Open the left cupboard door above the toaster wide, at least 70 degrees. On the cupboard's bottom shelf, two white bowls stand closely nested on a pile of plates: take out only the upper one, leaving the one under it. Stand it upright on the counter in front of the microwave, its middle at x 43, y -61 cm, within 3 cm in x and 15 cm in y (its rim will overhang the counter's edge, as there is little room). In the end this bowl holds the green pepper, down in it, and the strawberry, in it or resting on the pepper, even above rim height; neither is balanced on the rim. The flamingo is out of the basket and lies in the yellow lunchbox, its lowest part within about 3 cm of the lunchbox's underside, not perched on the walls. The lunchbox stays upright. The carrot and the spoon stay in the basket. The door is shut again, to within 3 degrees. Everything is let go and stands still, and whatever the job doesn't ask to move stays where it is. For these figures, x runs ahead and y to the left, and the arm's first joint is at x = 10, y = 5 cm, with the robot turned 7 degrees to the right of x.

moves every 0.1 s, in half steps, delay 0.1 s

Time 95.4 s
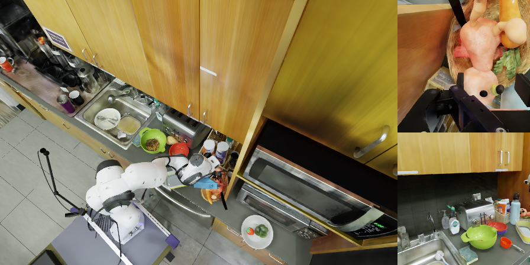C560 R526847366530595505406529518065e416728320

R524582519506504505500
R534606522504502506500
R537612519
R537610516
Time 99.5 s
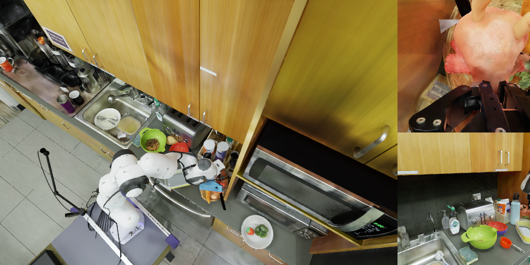C560 R532861368527596507405525520013e425733333

R411410455500532509490
R387430449501542512490
R370454461501558516490
R363470474500568518490
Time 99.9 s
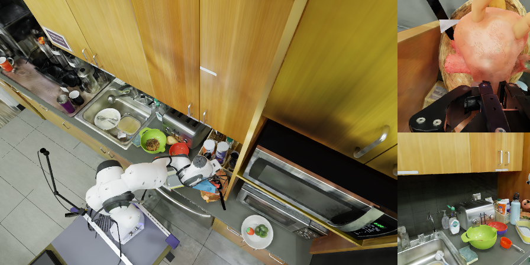C560 R520848361521598502408519533013e414727317

R369480497497574519490
R381488509495576518490
R393494522493578519490
R401500528493580519490
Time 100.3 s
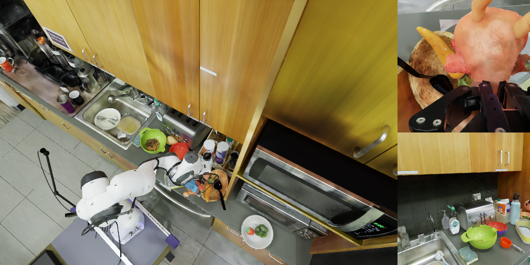C560 R496845362506600496425508566013e404726306

R406506549492582521490
R409510564494582521490
R422522575493576519490
R437534580492568516490
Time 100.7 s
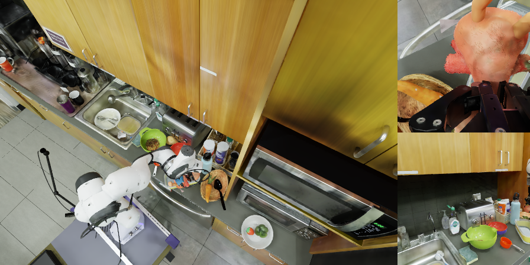C560 R482845368493600494451502587013e402726306

R462562566491554513490
R482586549491540509490
R505606530491526504490
R520618519494518499490
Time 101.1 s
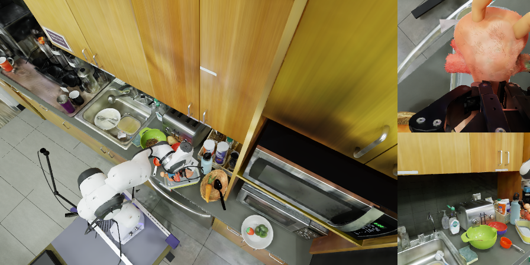C560 R472853377483598495472500596013e406726313

R523616512495514497490
R522608509495510497490
R521586508495506497490
R521568508497504496490
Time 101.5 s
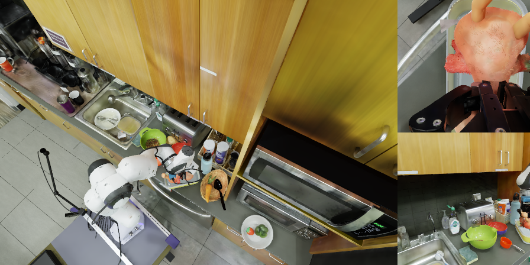C560 R472866378482598495477501597013e411727322

R521550508
R521538508
R521526508
R519520507
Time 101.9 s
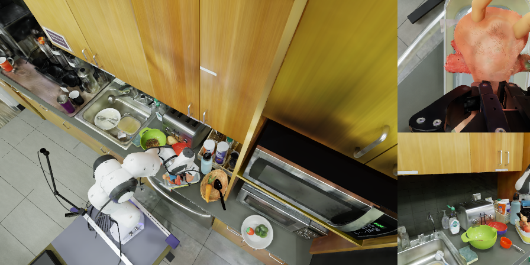C560 R472872378482598494477502597013e414728327

R519516507
R519516507
R519516507
R519516507
R515514505
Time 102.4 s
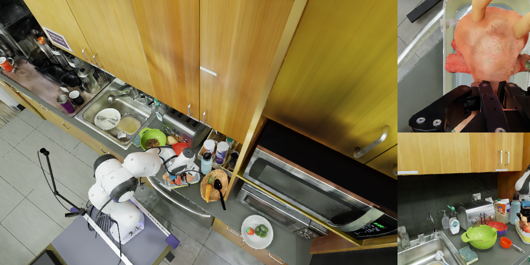C560 R473873378483598495477501597013e415728327

R513510505
R512508504
R508508502
R506508501
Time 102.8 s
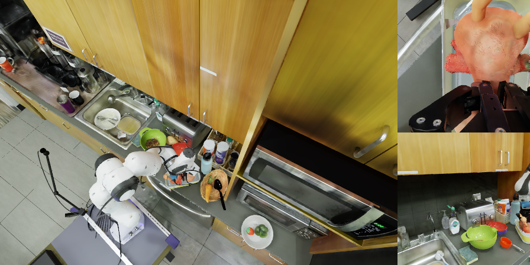C560 R474873379483598495477501597013e415729329

R503506499
R503506499
R503506499
R503506499498502499536
R503506499498502499536
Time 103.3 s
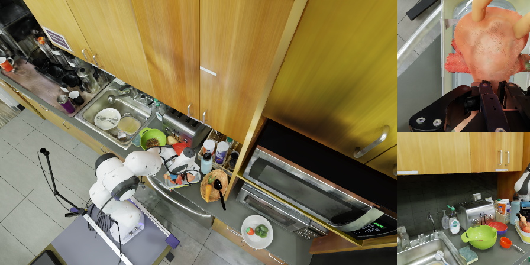C560 R474873379483598495477502597013e416729329

R501506498498502499535
R498502499497502501526
R497496501500502500518
R499492502500502500509
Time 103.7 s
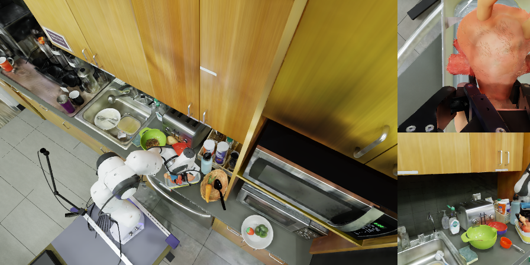C560 R475875378484598494478503597044e416729330

R497492501
R496492500
R496494498
R495494497
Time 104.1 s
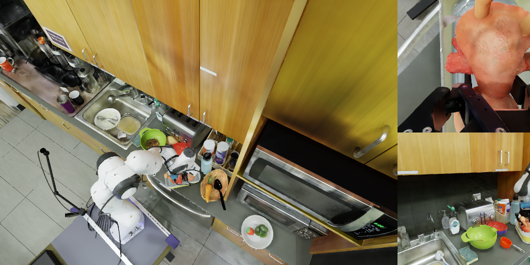C560 R475875379484599494479503598049e416729330

R495494497
R495494497
R495494497
R497472496
R499450497
R501414494501498498500
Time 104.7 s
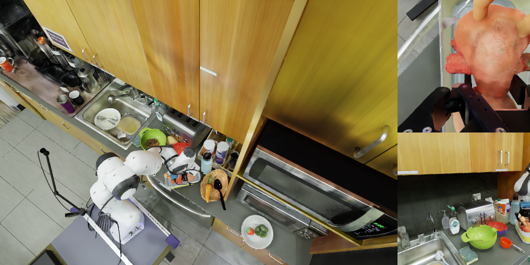C560 R475873379483598494479502598049e415729329

R501384489500496496500
R485362472504492488500
R471352456506490483500
R456358442509490478500
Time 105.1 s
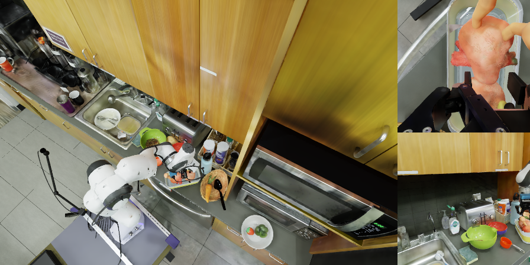C560 R474855378486599494476502597049e406727314

R442368433511488474500
R442394437510490476500
R450418443508490479500
R469454460505494485500
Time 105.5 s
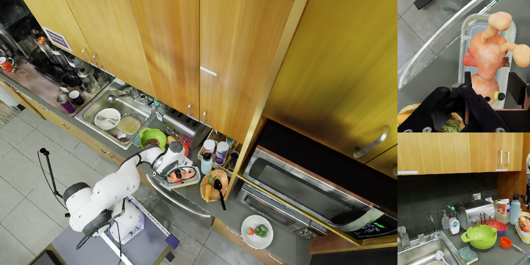C560 R468838372494600498472500596049e393728294

R487482473501496489500
R497500483497498492500
R504508488496500496500
R506510492496500496500
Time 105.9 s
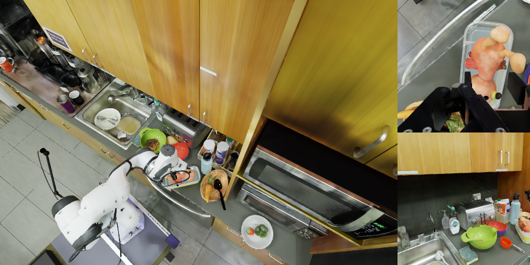C560 R464833368498600502470498595049e385732284

R510508494496500496500
R509506496496500496500
R508504497
R506504501
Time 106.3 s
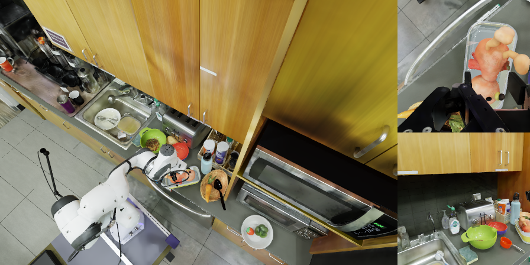C560 R464833367499600500470500595049e385732284

R505504503
R504504504
R504502504
R503500504
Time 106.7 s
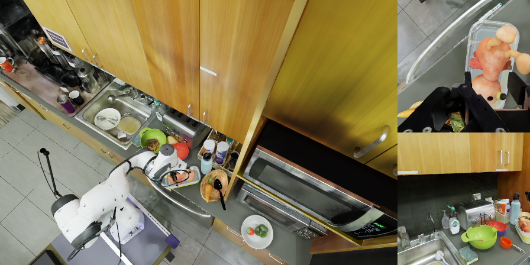C560 R465834367500600499470501595049e385731285

hold
hold
hold
hold
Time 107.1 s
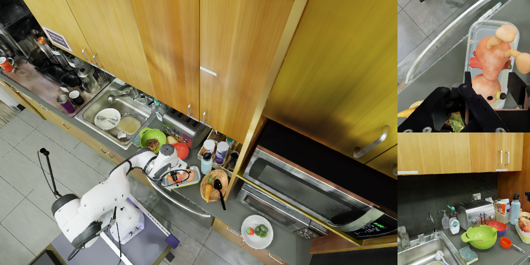C560 R465834367500600499470501595049e385731286

hold
hold
hold
hold
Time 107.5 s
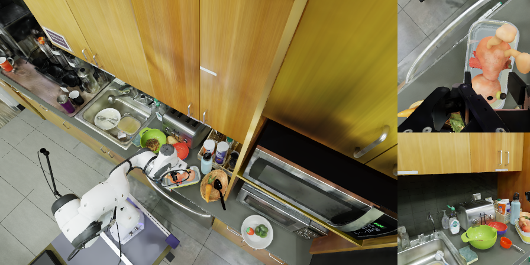C560 R465834367500600499470501595049e385731286

hold
hold
hold
hold
